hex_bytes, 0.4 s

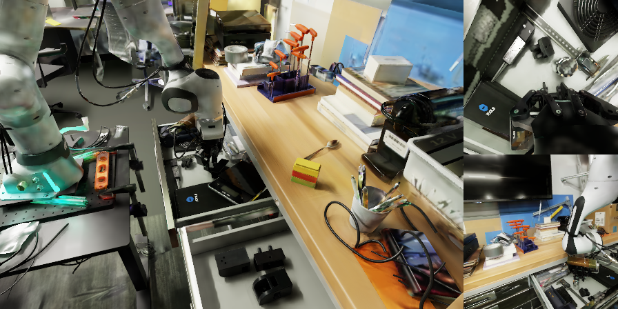R -74 643 743, -3 100 1, 54 1 84, 40. Camera 859, 0 63 78, 100 0 0

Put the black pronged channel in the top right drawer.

8137DF7FB808805800FEB
